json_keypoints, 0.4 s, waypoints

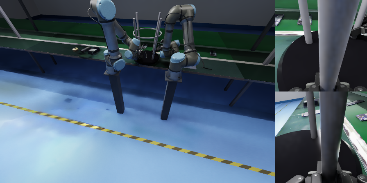R 397 -64 800, 7 92 -39, 98 -13 -14, 21. L 238 67 800, 85 -21 -48, -20 -98 8, 21. Camera -1021 -153 1481, 70 14 -70, 18 -98 -2
{"right": {"points": [388.8, -174.6, 847.2, 376.4, -61.6, 803.4, 417.1, -67.0, 797.6]}, "left": {"points": [135.9, 92.6, 857.1, 234.1, 47.0, 801.6, 242.3, 87.2, 798.3]}}

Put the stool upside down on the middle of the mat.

{"right": {"points": [388.9, -174.6, 847.1, 357.3, -59.1, 805.8, 437.2, -69.6, 795.2]}, "left": {"points": [135.8, 93.4, 856.7, 230.2, 28.4, 802.9, 246.3, 107.4, 796.5]}}
